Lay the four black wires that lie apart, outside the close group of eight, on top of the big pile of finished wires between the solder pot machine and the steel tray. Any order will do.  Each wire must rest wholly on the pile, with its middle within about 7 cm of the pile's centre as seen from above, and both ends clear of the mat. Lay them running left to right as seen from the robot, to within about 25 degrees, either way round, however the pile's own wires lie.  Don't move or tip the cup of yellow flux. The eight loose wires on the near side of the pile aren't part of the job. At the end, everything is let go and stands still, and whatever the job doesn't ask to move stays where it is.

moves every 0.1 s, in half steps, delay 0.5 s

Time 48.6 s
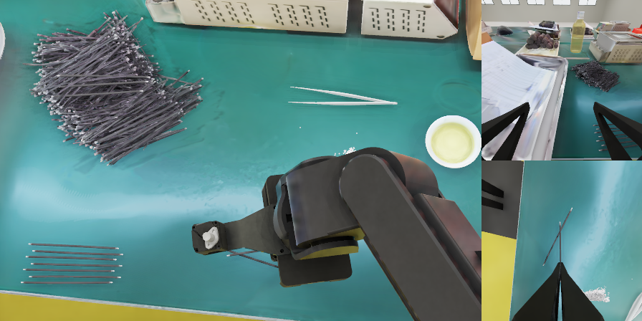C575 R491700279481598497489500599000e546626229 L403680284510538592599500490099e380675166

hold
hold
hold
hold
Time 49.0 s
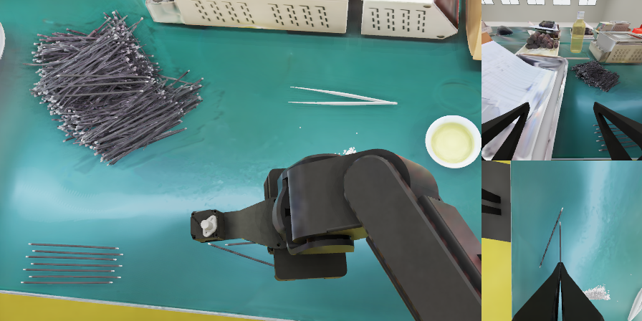C575 R491702279480598498494500600000e546626229 L403680284510538592599500490099e380675166

hold
hold
hold
R501498498500500500520
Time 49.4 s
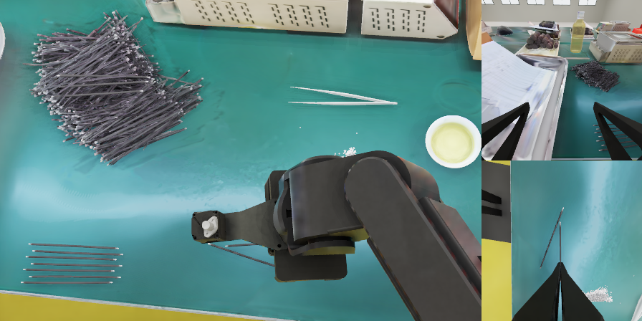C575 R491702279480598499495500600000e546627229 L403680284510538592599500490099e380675166

R503496500500500500520
R500488497500502500513
R497478493
R485478480500524503500
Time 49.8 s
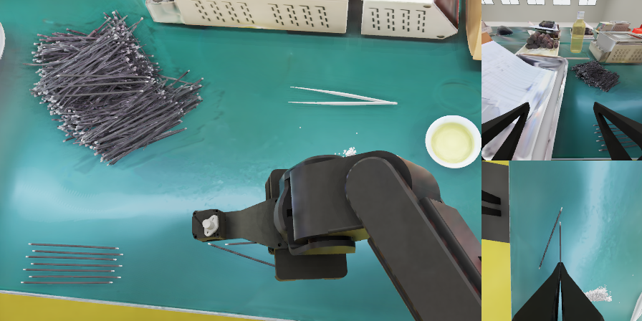C575 R491702280480598499495500600000e546627229 L403680284510538592599500490099e380675166

R479482471500546503500
R479496461499532504500
R479498471499516504500
R485494490500514503500
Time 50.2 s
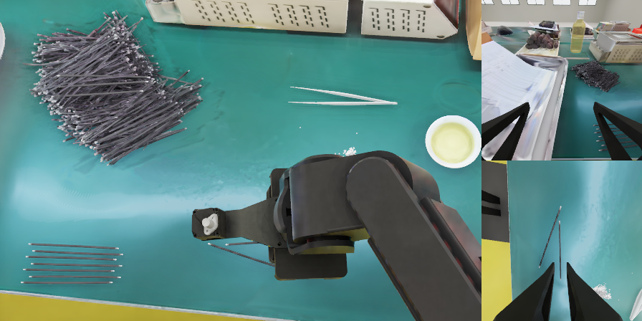C575 R491700279480598499496500600019e547628227 L403680284510538592599500490099e380675166

R489494492502514504500
R492504487499510502500
R496506485499506502500
R499506494
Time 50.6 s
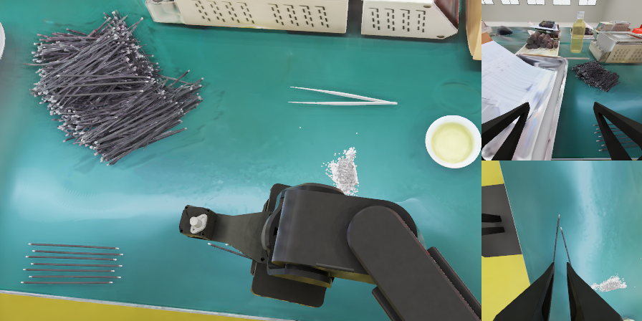C575 R488700275481598505523500597019e550633221 L403680284510538592599500490099e380675166

R499506494500502500500
R504508498
R501508498
R501508498
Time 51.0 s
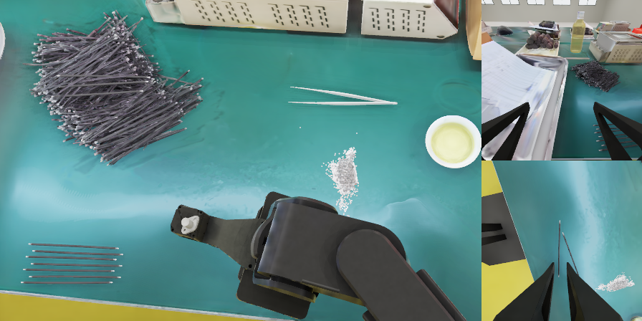C575 R486700274481598507531499595019e550635219 L403680284510538592599500490099e380675166

R500508500
R500510497
R500510497
R497506498
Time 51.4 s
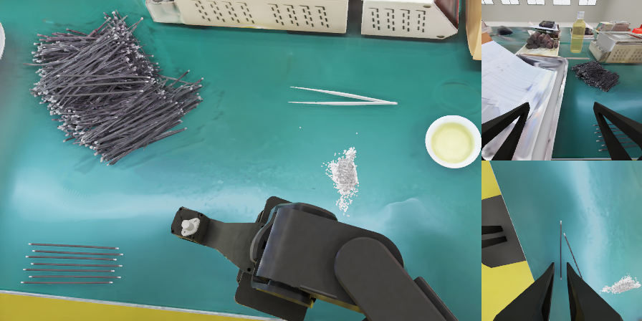C575 R486701273480598508532499595019e550636218 L403680284510538592599500490099e380675166

R498504499
R500506500
R500506500
R501506498
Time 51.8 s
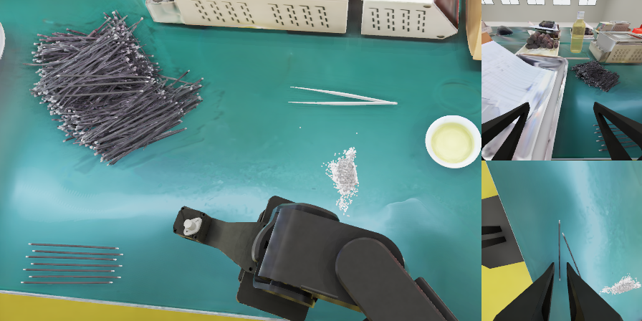C575 R486702274480598508533499595019e550636218 L403680284510538592599500490099e380675166

R501506498
R501506498
R501504498
R501504498
R501504498
R501504498
R501504498
R501506498
R501504498498500499495
R501504498498500499495
R501504498498500499493
R502504501500502500494
R502504501500502500495
R502502501500502500495
R503502500498502499495
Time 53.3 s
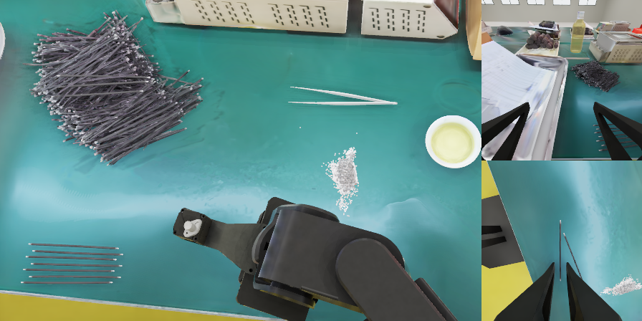C575 R486702273480598508532499595016e550636218 L403680284510538592599500490099e380675166

R503502500498502499495
R498478499
R497454500
R475424519
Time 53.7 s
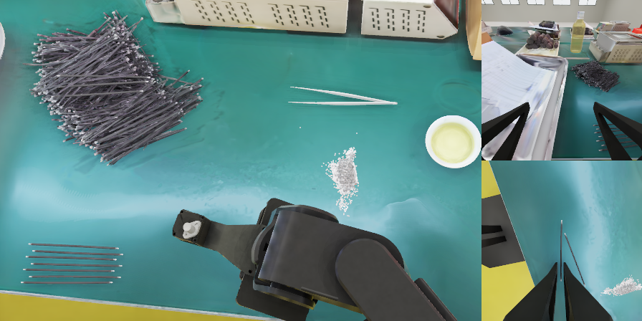C575 R486702273480598508532499595005e550636218 L403680284510538592599500490099e380675166

R462400540507496505506
R468420541511498505500
R468452524510496507500
R474482499501494506500e498490510
